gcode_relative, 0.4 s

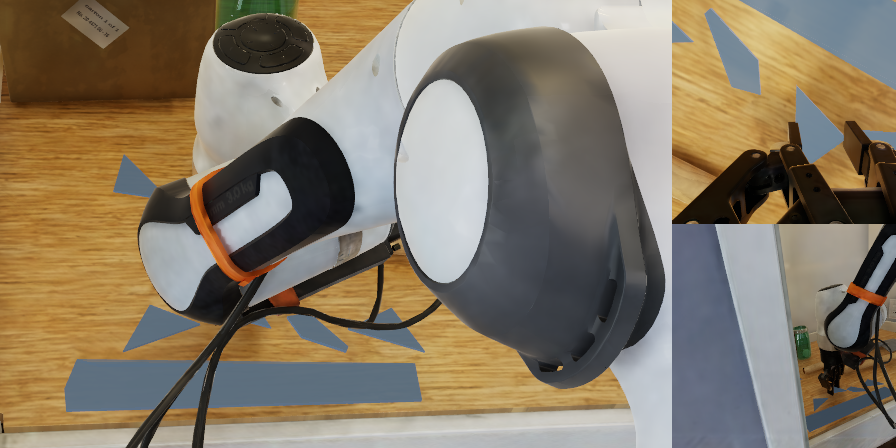R 592 114 27, 7 -2 -100, -44 90 -4, 37. Camera 3 202 870, 62 -18 -77, -11 -98 14

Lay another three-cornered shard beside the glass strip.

G91 G1 X-6.2 Y1.5 Z-11.0 A1.9 B0.1 C3.3 S0.2
